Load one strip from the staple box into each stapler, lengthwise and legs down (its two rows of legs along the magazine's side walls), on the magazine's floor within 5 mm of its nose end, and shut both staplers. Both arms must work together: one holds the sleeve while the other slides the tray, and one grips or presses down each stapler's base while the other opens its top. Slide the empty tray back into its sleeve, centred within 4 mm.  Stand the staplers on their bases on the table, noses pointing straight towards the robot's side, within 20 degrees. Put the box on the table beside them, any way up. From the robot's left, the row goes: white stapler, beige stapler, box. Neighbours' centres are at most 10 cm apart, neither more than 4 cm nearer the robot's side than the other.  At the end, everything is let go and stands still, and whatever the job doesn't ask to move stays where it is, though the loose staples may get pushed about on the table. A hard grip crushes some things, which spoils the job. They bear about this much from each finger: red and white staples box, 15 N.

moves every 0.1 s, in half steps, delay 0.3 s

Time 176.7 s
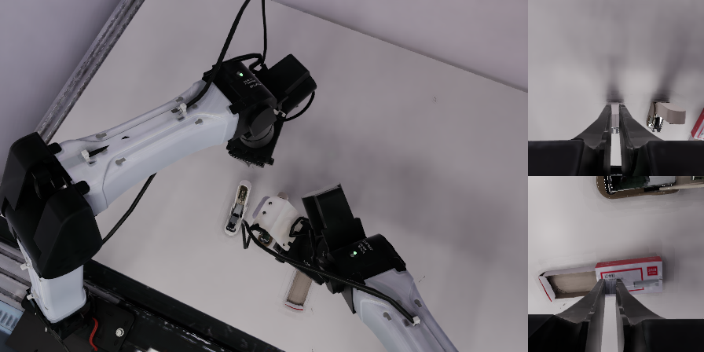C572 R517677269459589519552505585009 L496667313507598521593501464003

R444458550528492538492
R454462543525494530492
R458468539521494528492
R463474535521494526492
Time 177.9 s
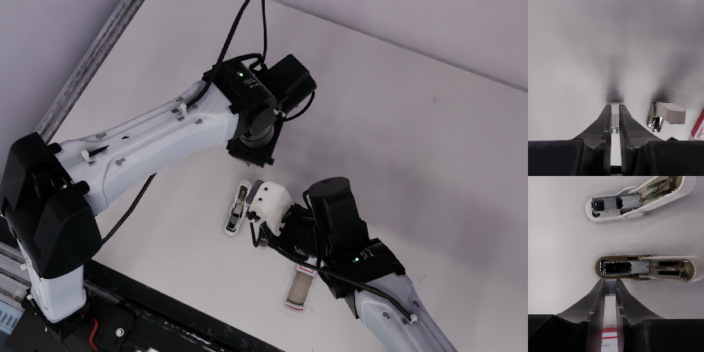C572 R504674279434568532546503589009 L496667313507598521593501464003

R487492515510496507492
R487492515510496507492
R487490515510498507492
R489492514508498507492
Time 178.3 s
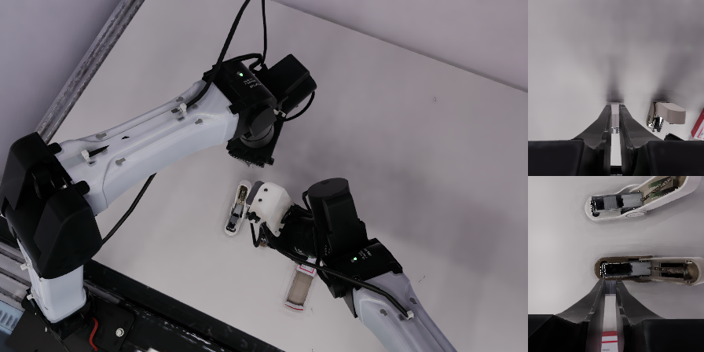C572 R504675279433567532546503589009 L496667313507598521593501464003

R491496509504498505492
R495498504
R498500501
hold
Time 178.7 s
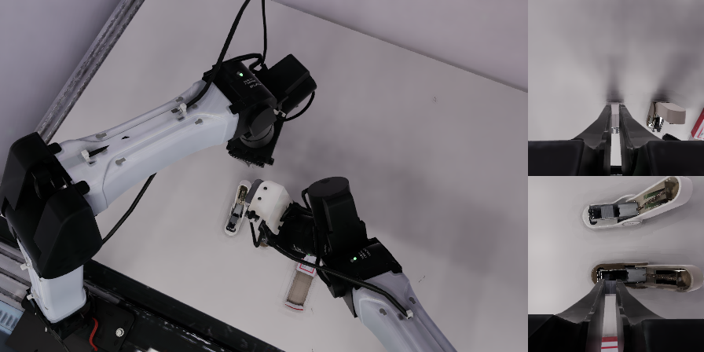C572 R503674281432565533545502589009 L496667313507598521593501464003

hold
R500506500
R501514502
R500514500
R500520500
R499518498
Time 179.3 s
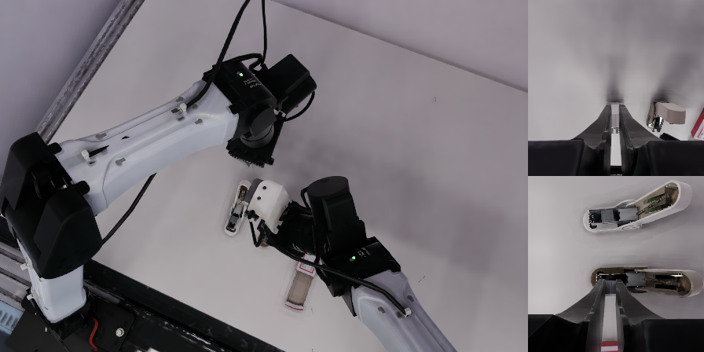C572 R502674281431564533544501590009 L496667313507598521593501464003

R500518500
R499520498
R499520498
R499520498
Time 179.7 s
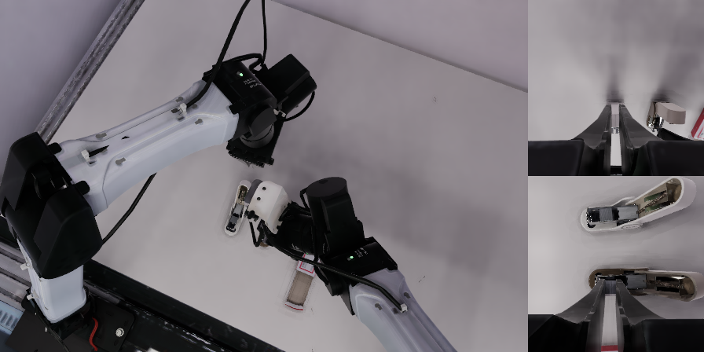C572 R502676281431564533544502590009 L496667313507598521593501464003

R497514499
R497508499
R499506498
R500506496
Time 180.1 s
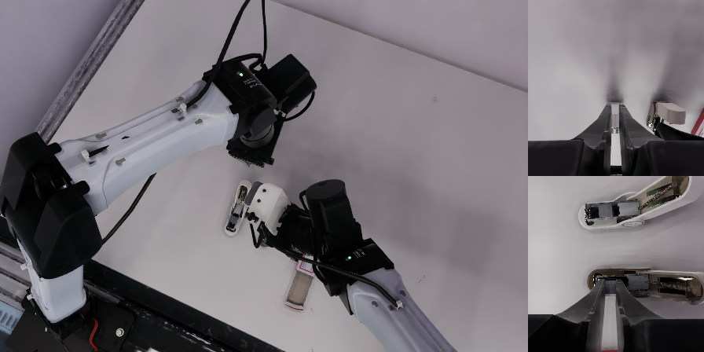C572 R502679281431564533545502590009 L496667313507598521593501464003

R500506496
R500506496
R500506496
R500506496
R501504497
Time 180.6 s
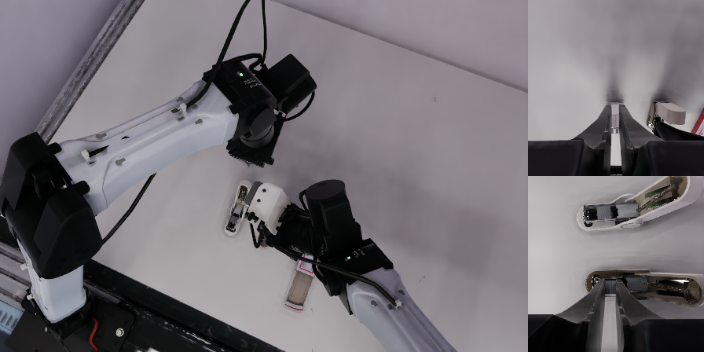C572 R502679282430563534545501590009 L496667313507598521593501464003

R503504497
R504504498
R504504498
R501504497
R501504497
R504504498
R504504498
R504504498
R501504497
R500504500501500502492
R498502501503502507492
R495502503505502511492
R490500502506502513492
R494500501508502518492
R496496500512502525492
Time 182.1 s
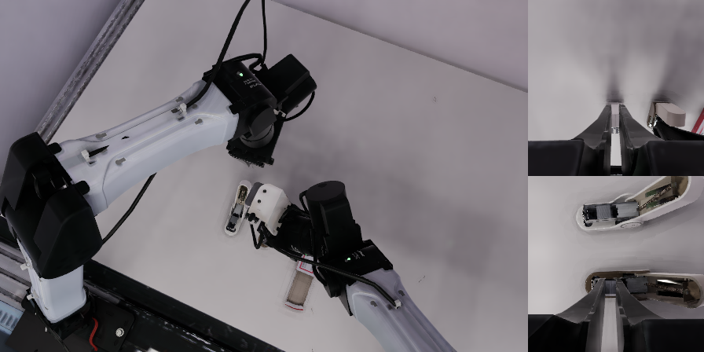C572 R502680282430562535545501589009 L496667313507598521593501464003

R497496499514502531492
R497494499516502535492
R497492499516502535492
R498492501516500535492
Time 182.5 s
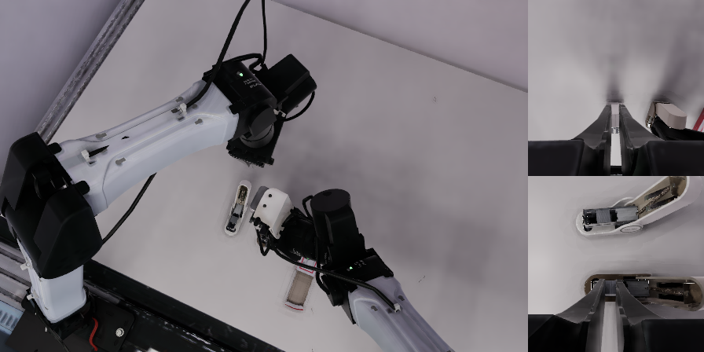C572 R501681282427557538546500589009 L496667313507598521593501464003

R498494501516500535492
R500494500515500533492
R500496500511500524492
R497496499507500515492
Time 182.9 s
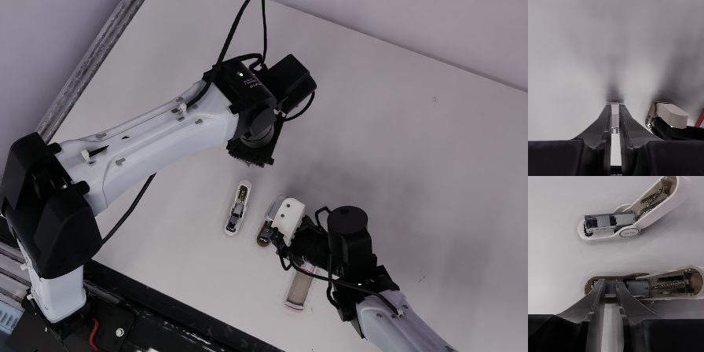C572 R501681282420542544548500588009 L496667313507598521593501464003

R497498499502500508492
hold
hold
hold
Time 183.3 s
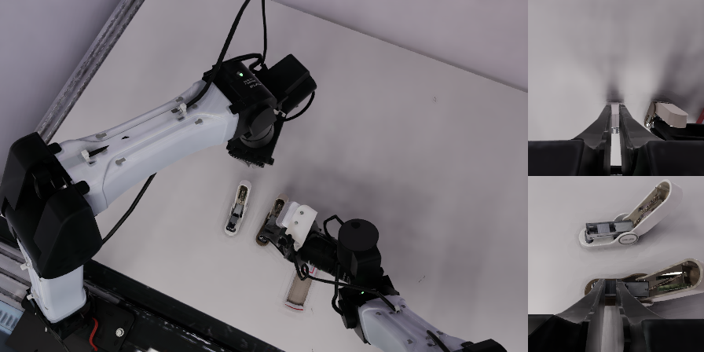C572 R501680282416528546548500588009 L496667313507598521593501464003

hold
hold
hold
hold
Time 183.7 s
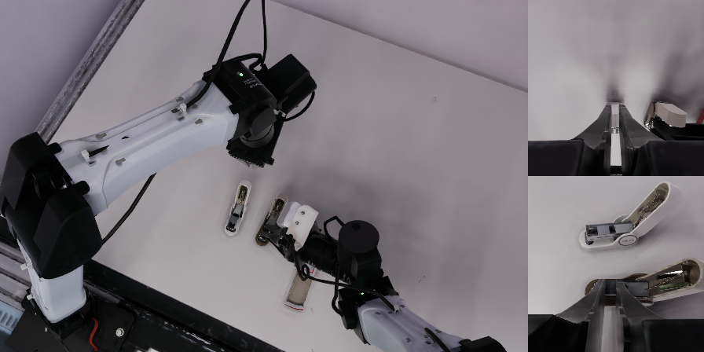C572 R501680282416527547549500587009 L496667313507598521593501464003

R501500497500498500514
hold
hold
R500502500499500498491
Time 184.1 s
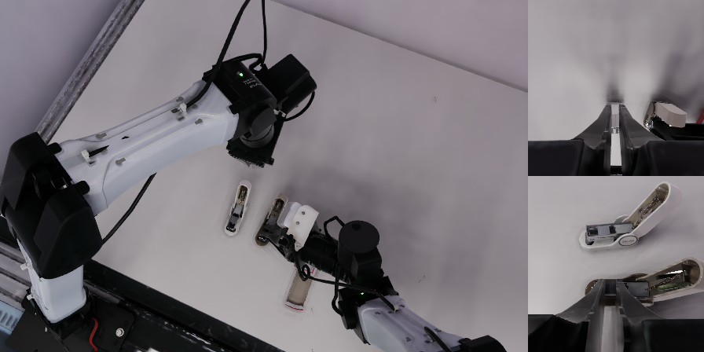C572 R501680282416526547548500587009 L496667313507598521593501464003

R501500502499500498489
R501500502499502498491
hold
hold
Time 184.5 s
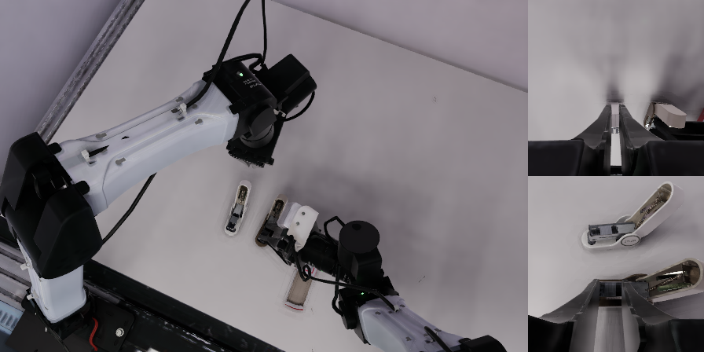C572 R501680281415526546548501588016 L496667313507598521593501464003

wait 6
R500486504503500501500
R496474506505500502500
R498458505506500504500
R499442503506500504500
R494436501508504503500
R485430500511508504500
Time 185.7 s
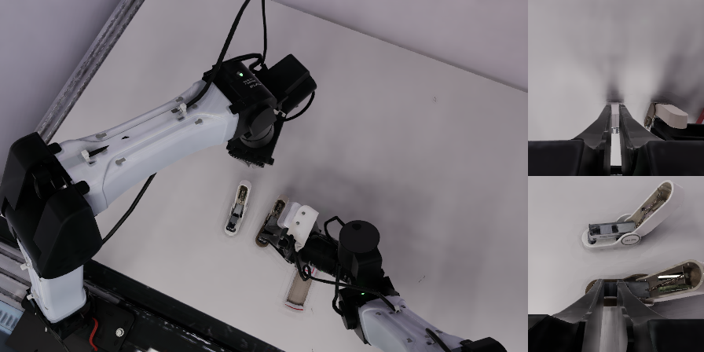C572 R501680281415527546548502588011 L496667313507598521593501464003

R477438502512522503500
R471452498510532502500
R466464498509542500500
R468460508510550502500
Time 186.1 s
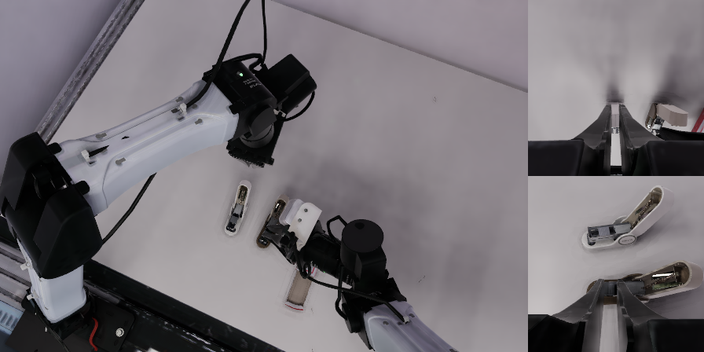C572 R502676281418530549552503585011 L496667313507598521593501464003

R475454518512556503535
R479450521513560505535
R481450522514562507526
R482452519514564507500
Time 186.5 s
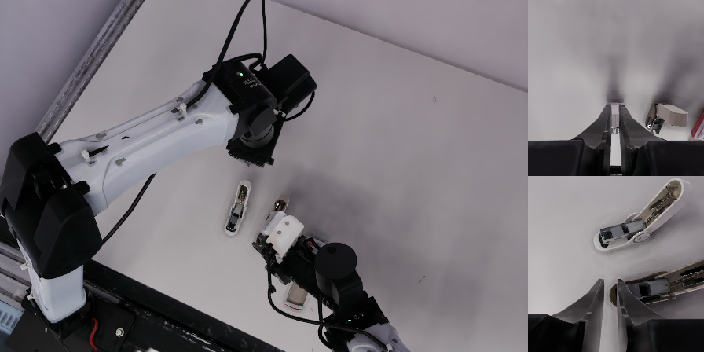C572 R497677277429537560565502576015 L496667313507598521593501464003

R484456518512566508500
R483454521513566509500
R480448524514566511500
R475446531516566515500
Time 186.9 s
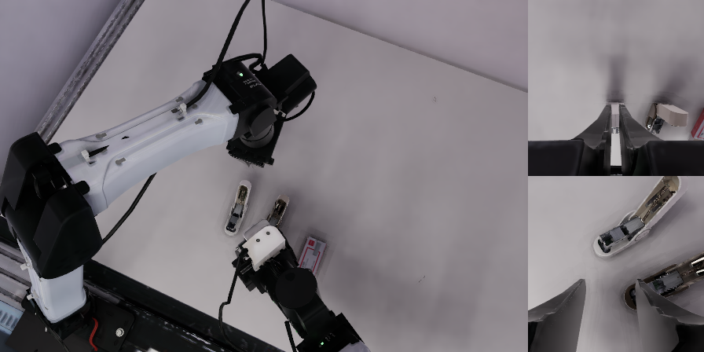C572 R493678275448541575582498558045 L496667313507598521593501464003

R473456528513566514500
R476472520509566514500
R479480512506566513500
R478482510507566515500
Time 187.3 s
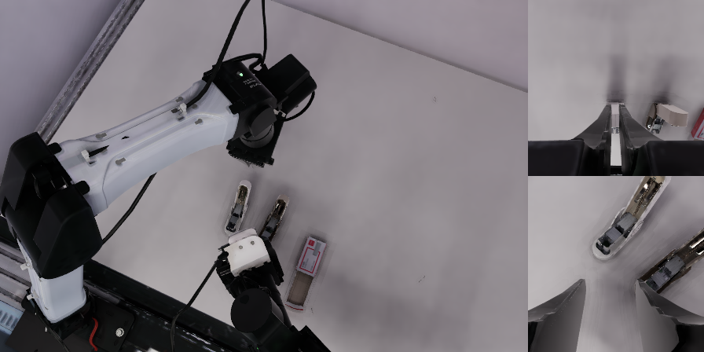C572 R490676274471541586594494534045 L496667313507598521593501464003

R477484508509566514500
R478490506508566512500
R483496501506564513500
R486498498505560511500
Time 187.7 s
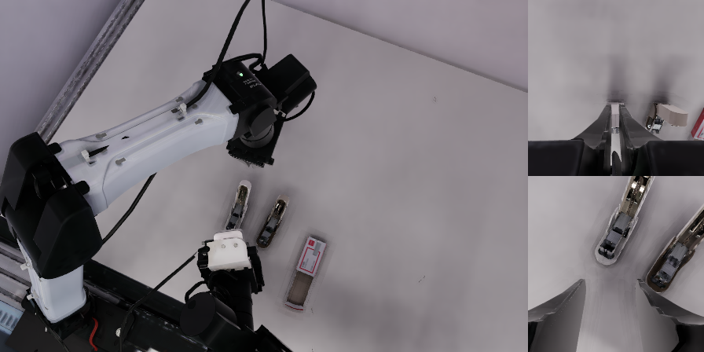C572 R486676275493542590599493511045 L496667313507598521593501464003

R493500499507552510500
R498502501508542507500
R505502506510530507500
R506498513510520507500
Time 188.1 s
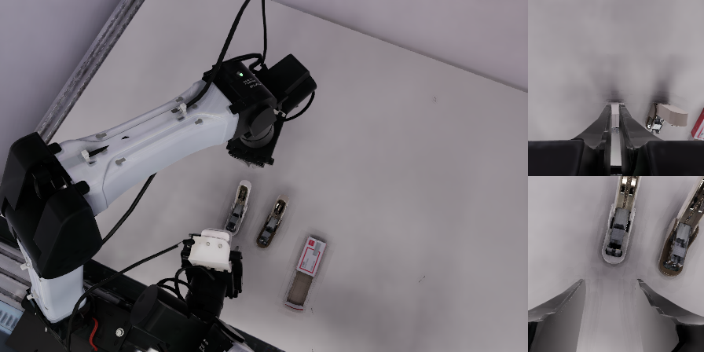C572 R482677275517543589599495484045 L496667313507598521593501464003

R503494521512512508500
R498488529513510509500
R494488534515508509500
R493488532515508509500
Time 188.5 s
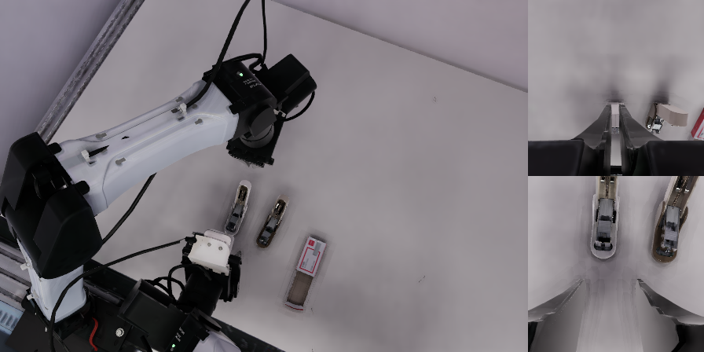C572 R483680274530545584595494469045 L496667313507598521593501464003

R490486531515506509500
R488482527515506509500
R486480526516506510500
R486480526516506510500
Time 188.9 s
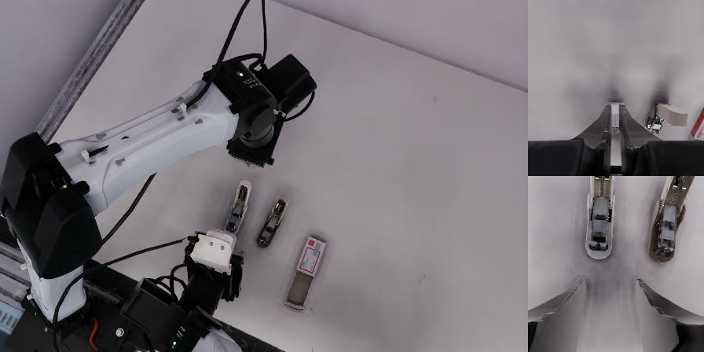C572 R484681274532545583594493468045 L496667313507598521593501464003

R486480526516506510500
R486482526514504511500
R488484521511504510500
R492490512508502507500
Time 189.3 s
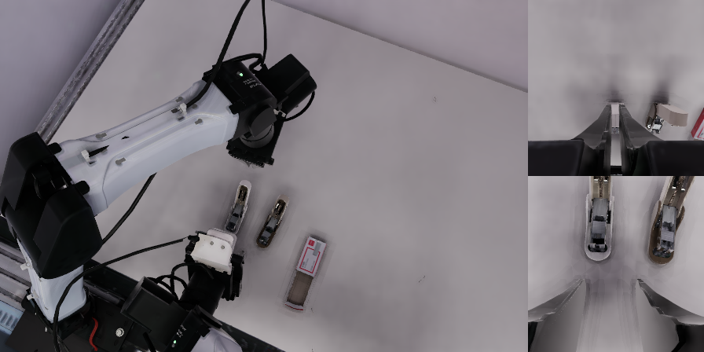C572 R484681275532544584594493467045 L496667313507598521593501464003

R494496505
R496500500
R499504498
R500504496
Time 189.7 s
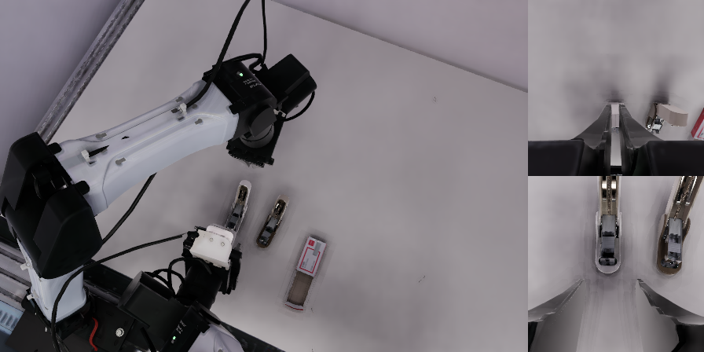C572 R483679278532541585594498465045 L496667313507598521593501464003

R500504496
R500504496
R500504496
R501504497
R501504497
R501504497
R501504497
R503514501497502499500 L500510496498502501500
R503524505497504497500 L502518490
R504530514497506497500 L501528484496504502500
R506526522497506499500 L501538482495506503500
R507512521 L501530484496506502500
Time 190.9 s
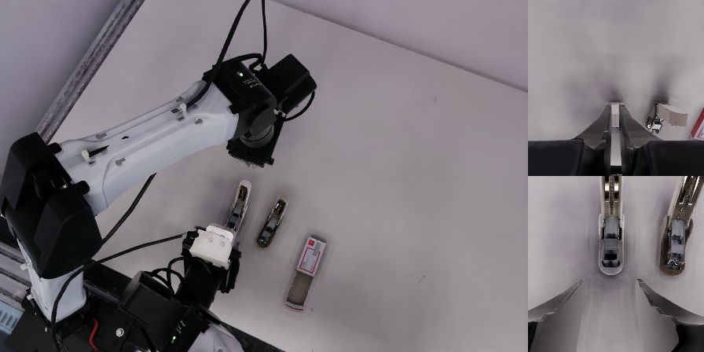C572 R482678278532540586594500465045 L496667313507598521593501464003

R511502524 L503526488496506500500
R506498523 L506526489496506500500
R505498524 L505526487496506500500
R501498522 L505524487496506500500
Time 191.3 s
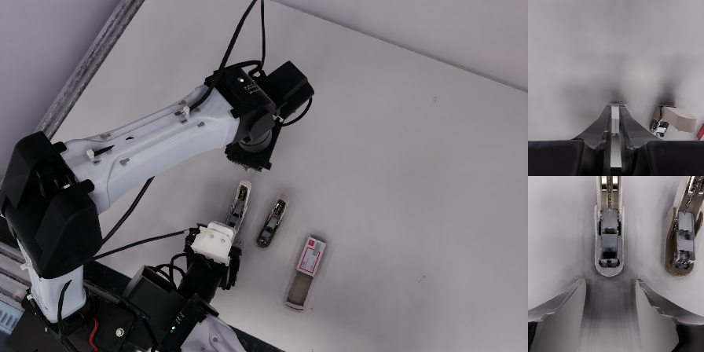C572 R483684280535541584593497463045 L494670312505598520593502464003

R499498522 L503522488496506500500
R499498522 L504516489496506500500
R500500524 L505514491
R499500522 L505514491
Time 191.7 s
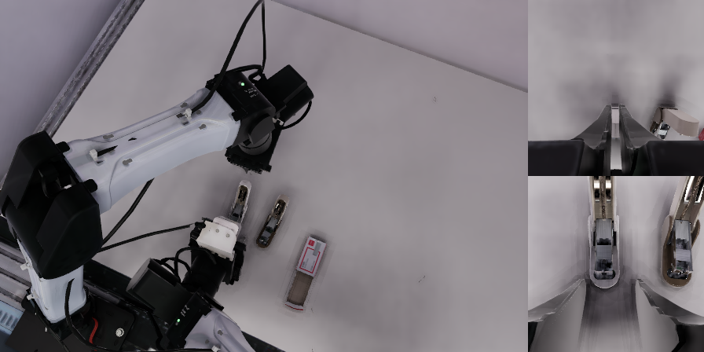C572 R485684282536541584592497461045 L495672311506598519593502463003

R497500517 L503514492
R492500512 L503514492
R491500509 L501512493
R491500509 L500508496
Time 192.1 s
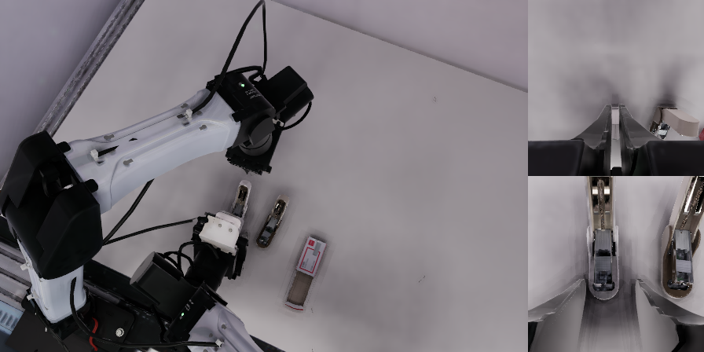C572 R486684284537540584592497461045 L495673311506598518592501462003

R493500508 L499508498
R494498505 L498508501
R497500503 L498506501
hold
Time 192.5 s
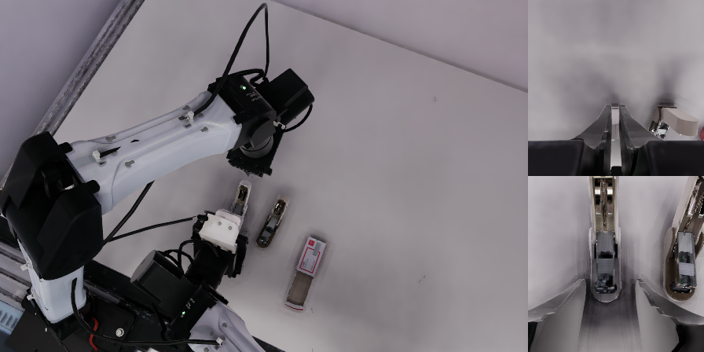C572 R486685285536541584592497462045 L495673310507598518592501460003

hold
hold
hold
R502500499502500499460
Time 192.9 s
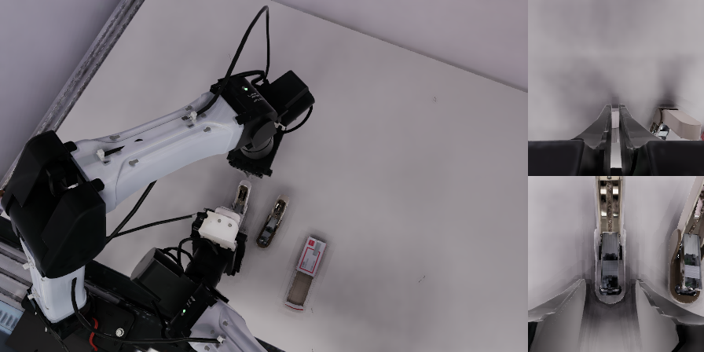C572 R485685286535542584593498462045 L495675310506598517592501460003

R502500499502500499460
R502500499502500499466
R504500498500502500474
R504500498499502498474
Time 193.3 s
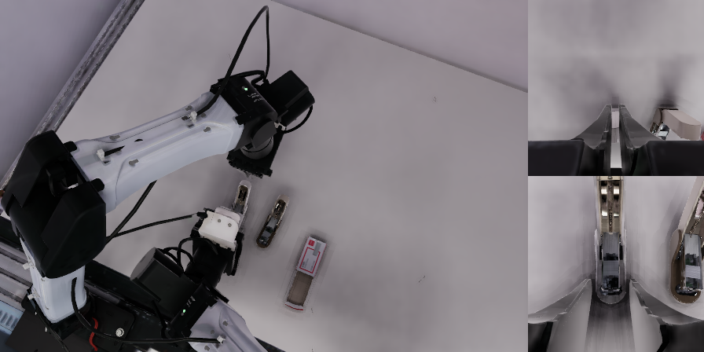C572 R485685286535542584593498463030 L495675310506598517592501460003

R504500498499502498474
R504500498
R504500498
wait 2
L494498487498500501500
L489496476496498502500
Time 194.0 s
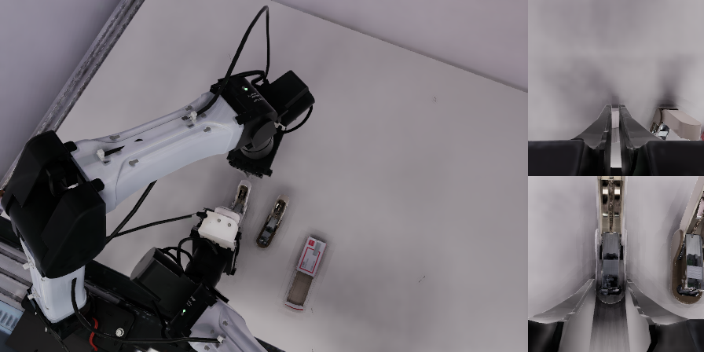C572 R485685286535541584593499463027 L495675310506598517592501460003

L482496462493498503500
L478492453493498503500
L478484448490498502500
L478476446489498501500
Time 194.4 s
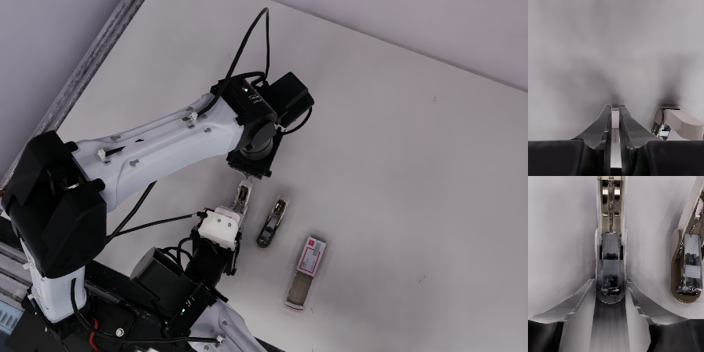C572 R485685286535542584593498462027 L494676309505599516592502460003

L478472446486496502500
L477476445482496504500
L476482443480496505500
L472488440479496507500
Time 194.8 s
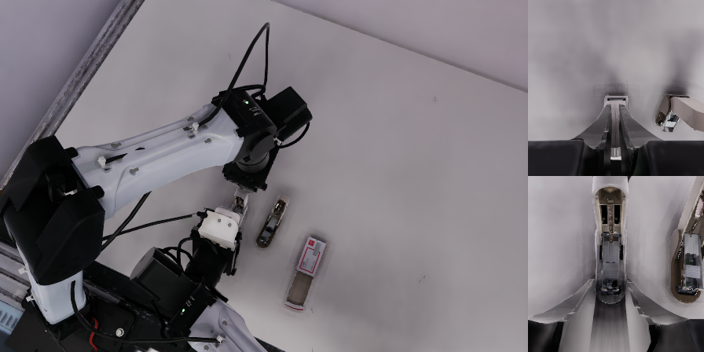C572 R485685286535542584593498462027 L492677304502599512591503459003

L472492440483496506500
L473490442486496504500
L481478458494496501500
L489462476
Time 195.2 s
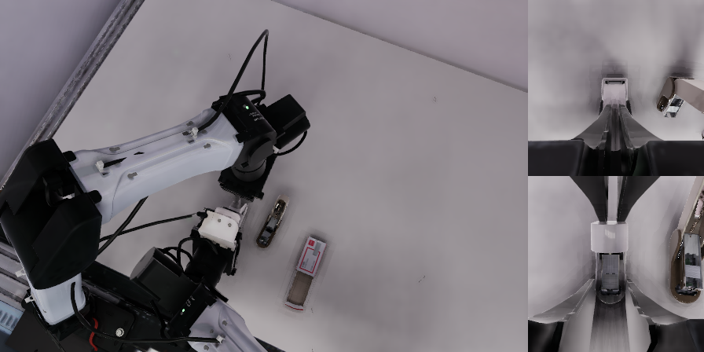C572 R485685286535542584592498462027 L490677298500600505591503459003

L501446506506494493500
L506438528507494492500
L514434540509494491500
L518432544511496491500
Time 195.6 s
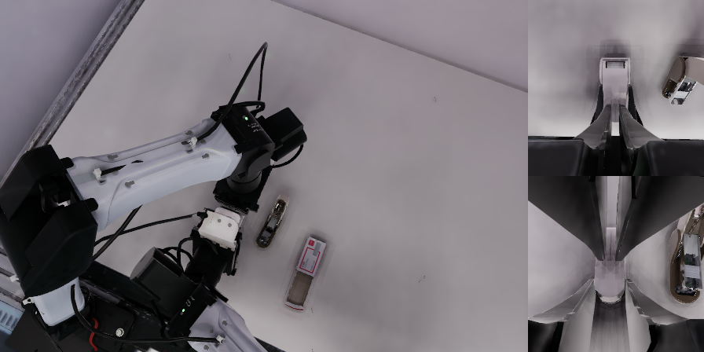C572 R485685286535541584592498462027 L487677292496600500591503459003

L504454533507496497500
L493474519
L485488507
L487492506
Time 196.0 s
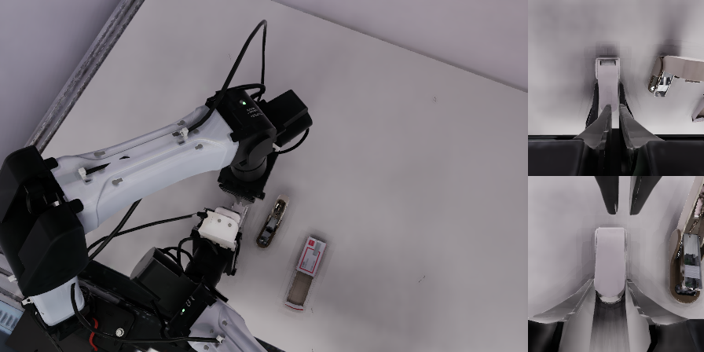C572 R485685286535541584592498462027 L491670296502600504592500460003

L491492509
L491492509
L493494510
L494498507
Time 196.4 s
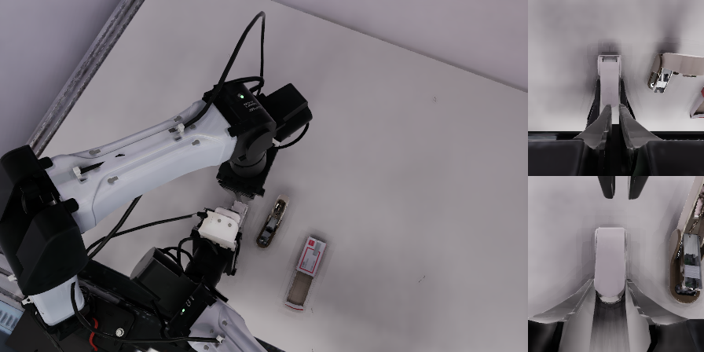C572 R485685286535541584592498462027 L491668297502600504592500461003

L497498503
hold
hold
hold
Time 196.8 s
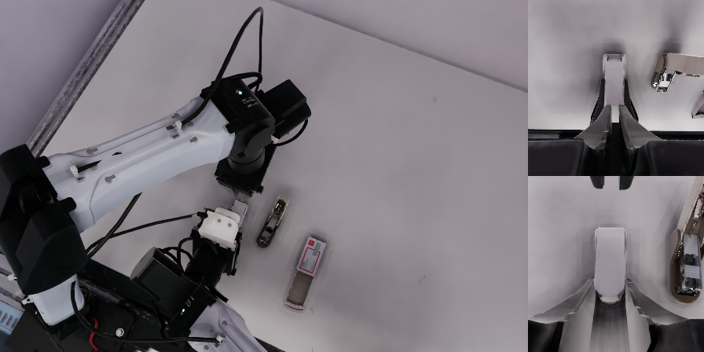C572 R485685286535541584592498462027 L490667298501600505592501461003

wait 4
R500500500500500500520
R500500500500500500520
R500500500500500500519
hold
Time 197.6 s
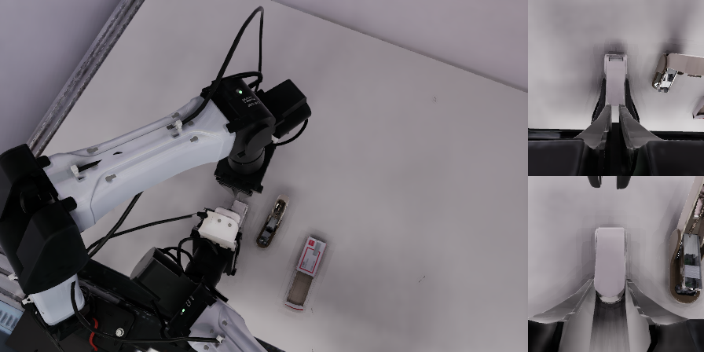C572 R485685286535541584592498462027 L490667298500600505592502461003

hold
hold
hold
R491496486 L518494501503504497500
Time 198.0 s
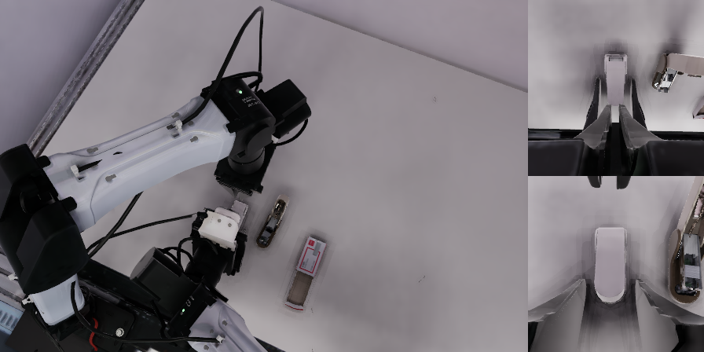C572 R485685286535541584592498462045 L490667298500600505592502461003

R483492473500498500500 L534490502506506495500
R479486459 L561482509510510493500
R476482452 L577478513515512493500
R475480456 L566484509514510496500
R488476459 L564492510514510498500
R502472462501502506500 L561500514514508498500
R505472469501502506500 L554500512513506499500
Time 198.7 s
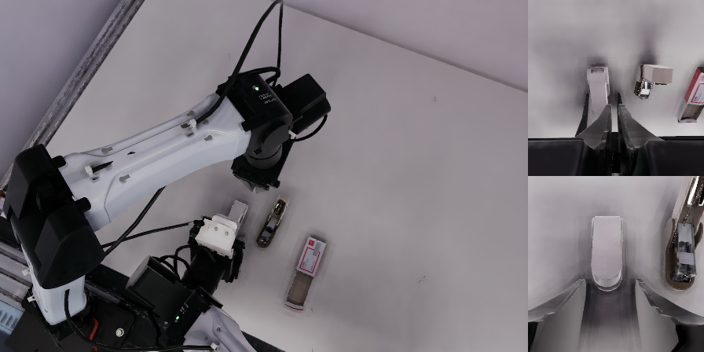C572 R484685282537540584592497461045 L499664300505599510590499457003

R522466457501506506500 L548506513512506497500
R534462449501510506500 L537508509510504498500
R536464453502508504500 L530504508508504498500
R535462455502510504500 L523512507507502497500
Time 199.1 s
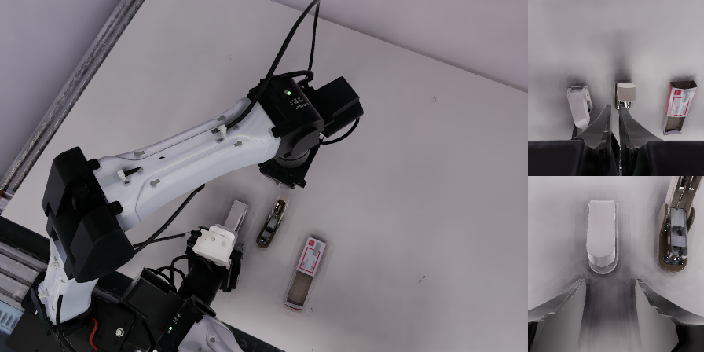C572 R484684278538541583592496460045 L509664302508598516588500453003

R534468460503508503500 L513516505505502497500
R534470460503508503500 L509520505
R534474469503506503500 L505520502
R529474478503506503500 L504516500
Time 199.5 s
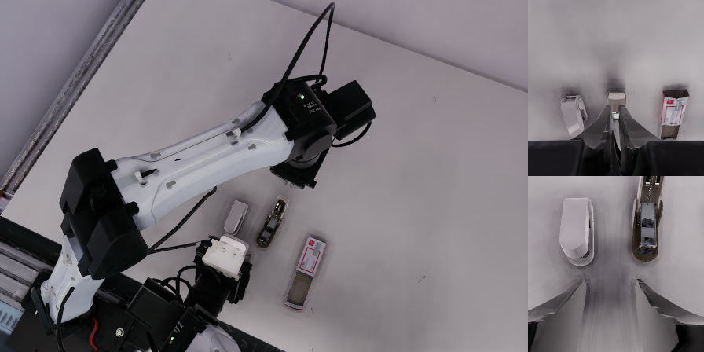C572 R488682273541542581590497456045 L513665303509598518587501452003

R525478486503506503500 L503514501
R522482494 L502512499
R522486499 L502512499
R520488504 L501512497
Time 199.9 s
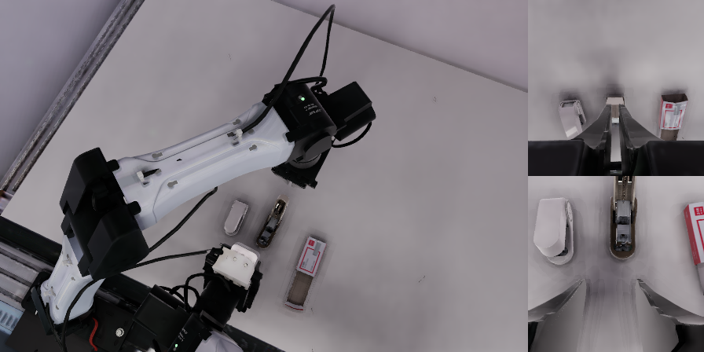C572 R492681270544541580588497453045 L514666304510598519588500452003

R519488507 L501510497
R512484508504500505500 L502506499
R509482505504500505500
R505478502504500505500
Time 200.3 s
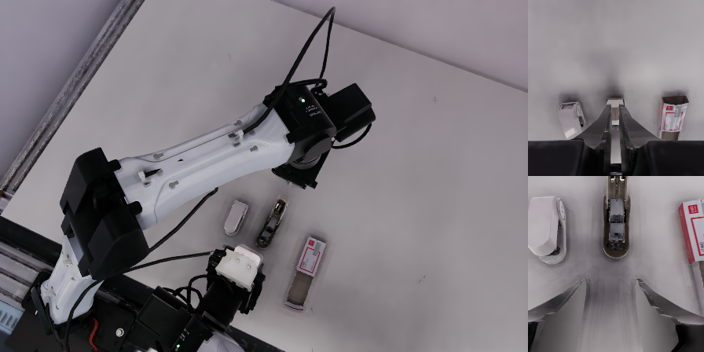C572 R494681270545541579588496453045 L514667303510598519587501451003

R503476501504500505500
R503476501504500505500
R503480501504500505500
R504488500
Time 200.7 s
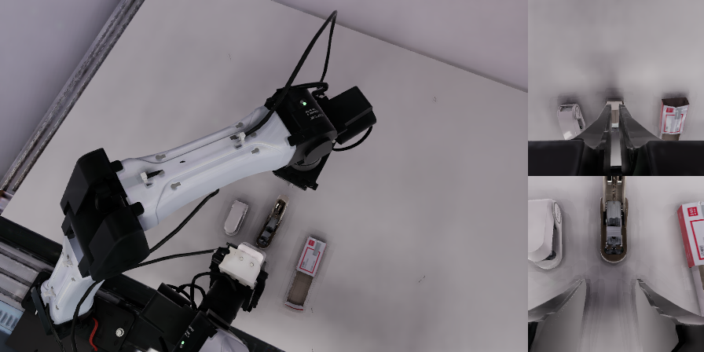C572 R495682271545541579588496452045 L514668303510598520587501451003

R504498500
R504504500
R503504501
R500504500
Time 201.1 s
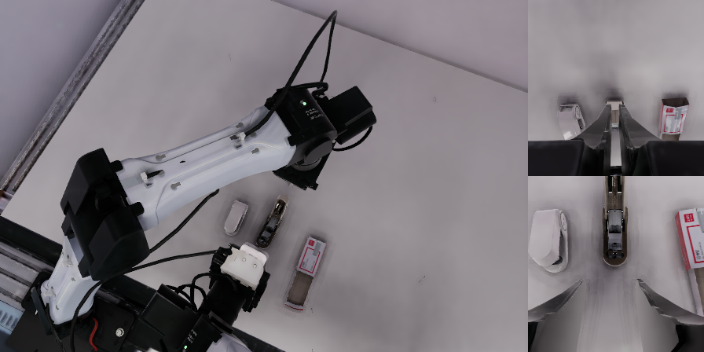C572 R495679271544541580588500452045 L514668303510598520587501451003

R500504500
R500504500
R500504500
R500504500
R500504500
R500504500
R505514506 L498508496
R510522513 L498516496496500502500
R518530520 L497526495
R520534524497498499500 L503528497496498500500
R511528519 L505526496
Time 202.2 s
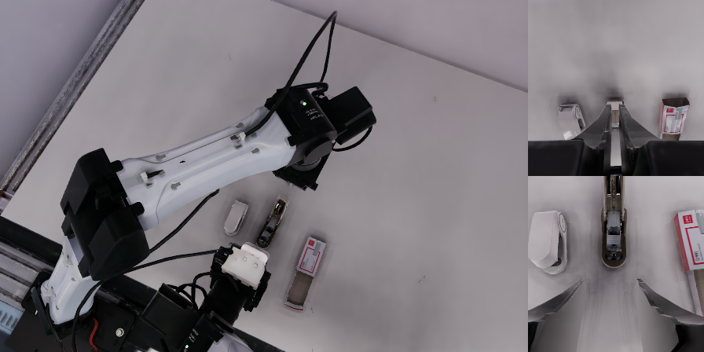C572 R495679271544541580588500452045 L514668303509598519587502451003

R505524520 L507522497
R498520519 L512522497
R499522518496496502500 L509524496
R501522511496496500500 L510518498497498497500
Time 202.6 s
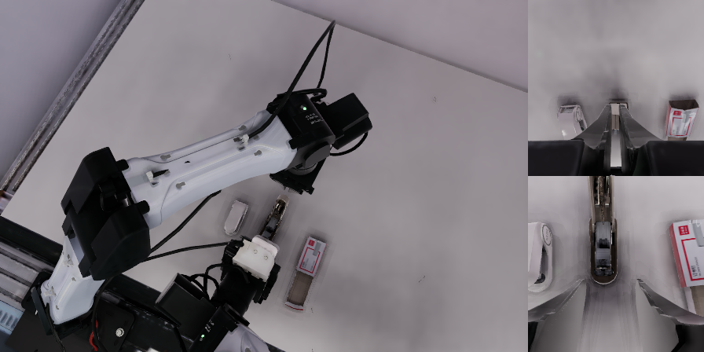C572 R500681274545540580587498451045 L512671302507598518587503451003

R501524511494496501500 L511512499
R500526509494496501500 L511506499
R501528511494496501500 L513504499
R502528510492496502500 L513502499
